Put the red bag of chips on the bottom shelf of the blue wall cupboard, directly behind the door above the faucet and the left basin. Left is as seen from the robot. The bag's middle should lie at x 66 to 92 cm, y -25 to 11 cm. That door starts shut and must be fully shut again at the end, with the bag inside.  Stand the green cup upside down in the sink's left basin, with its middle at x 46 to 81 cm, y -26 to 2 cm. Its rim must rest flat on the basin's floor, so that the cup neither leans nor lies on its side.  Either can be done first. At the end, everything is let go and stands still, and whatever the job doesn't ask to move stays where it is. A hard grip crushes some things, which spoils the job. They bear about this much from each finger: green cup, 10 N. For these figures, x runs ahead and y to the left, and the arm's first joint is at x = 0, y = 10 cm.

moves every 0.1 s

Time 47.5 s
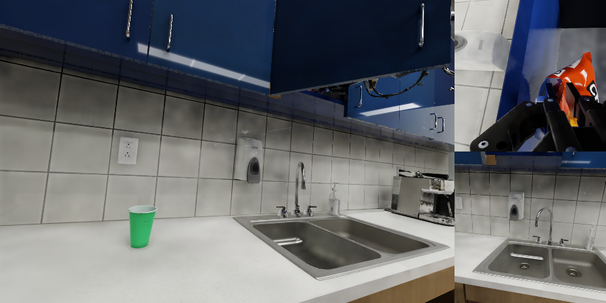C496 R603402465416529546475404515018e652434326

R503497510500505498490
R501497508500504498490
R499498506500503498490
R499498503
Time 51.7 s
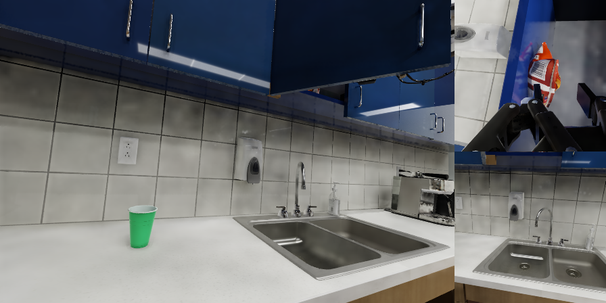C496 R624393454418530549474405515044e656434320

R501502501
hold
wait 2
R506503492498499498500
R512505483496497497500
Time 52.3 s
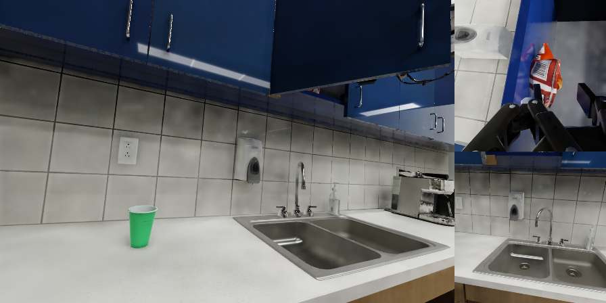C496 R625394453418531548474405516044e656435321

R513518468490492495500
R512531456484488494500
R505546446476483494500
R498556441471479494500
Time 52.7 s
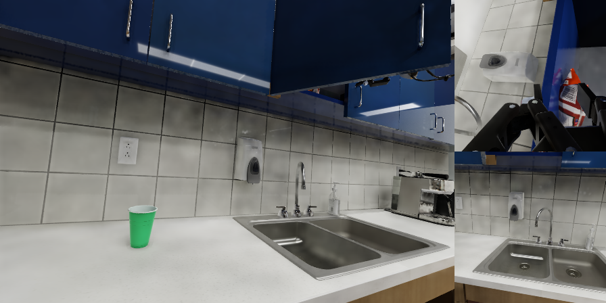C496 R627404438415543528464411527044e657436321

R491561441467477496485
R485562443465476499485
R480559444462477503475
R478557444459478506484
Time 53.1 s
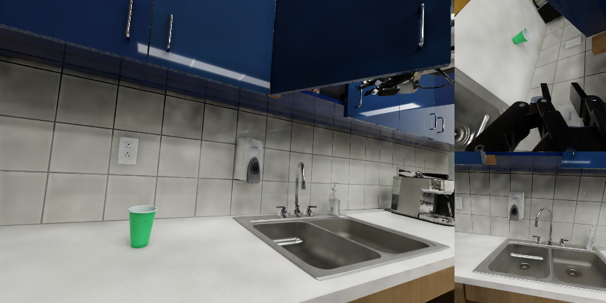C496 R623423420414549489451426546025e659441326

R476548445457481511473
R475542446455484515482
R474532450454488519489
R475526450453492521500
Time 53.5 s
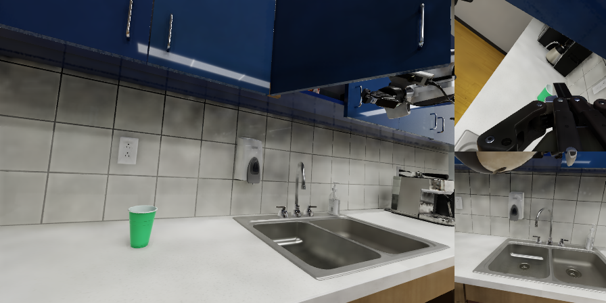C496 R616435406413525457450444566001e666447325

R475518453453495523500
R473512458453498525500e535515443
R469507465454501527500e531513439
R467504468455502528500
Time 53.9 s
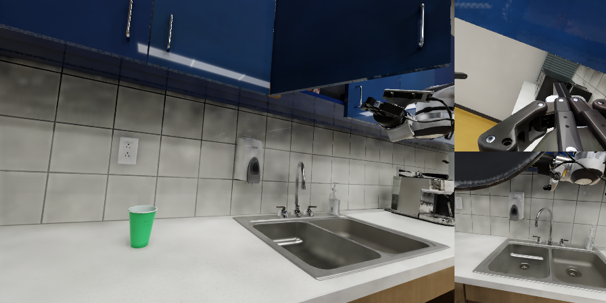C496 R611439396415482450459465584000e674452314

R465502471457503531500
R464500474458504533500
R462499477461505536500
R460499479463505538500
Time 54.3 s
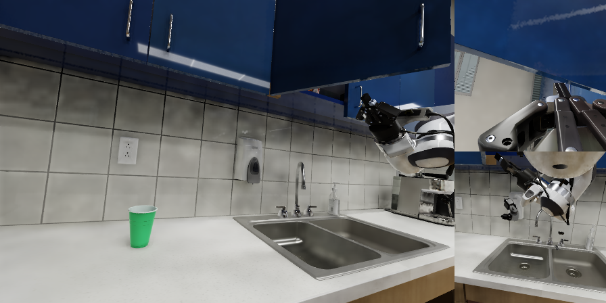C496 R603438391428438468469487594000e679455301

R458500481469506541500
R456500482473508543500
R456498484477509545500
R456497486480510547500
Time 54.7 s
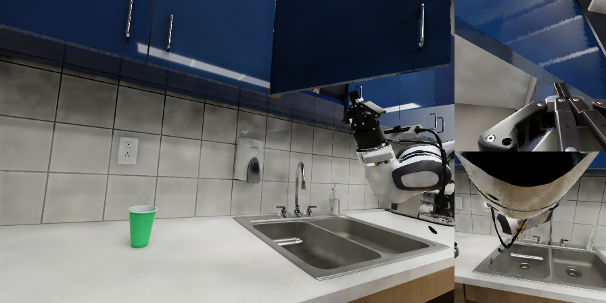C496 R591437388460409492480500598000e682462302

R456492490485511547500e508588579
R457488493488511547500e489592605
R465477495492511544500
R472470498493510540500
